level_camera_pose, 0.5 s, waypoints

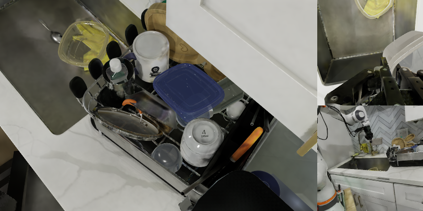R -234 532 600, 15 99 3, 81 -14 57, 11. Camera 780, 0 89 46, 100 0 0
R441633400515599503581486557011

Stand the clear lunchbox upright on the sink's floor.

R444685402518598502583484553000
